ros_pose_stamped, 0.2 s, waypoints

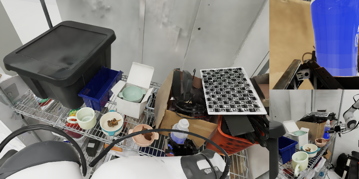R 669 -383 115, 87 38 -32, -40 92 0, 63. Camera 228 -346 800, 66 27 -70, 40 -92 2
pose: {position: {x: 0.6689, y: -0.3829, z: 0.1153}, orientation: {x: -0.167, y: 0.795, z: 0.119, w: 0.571}}
gripper: {position: 0.0630}

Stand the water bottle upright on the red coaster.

pose: {position: {x: 0.6690, y: -0.3829, z: 0.1145}, orientation: {x: -0.166, y: 0.796, z: 0.119, w: 0.570}}
gripper: {position: 0.0231}
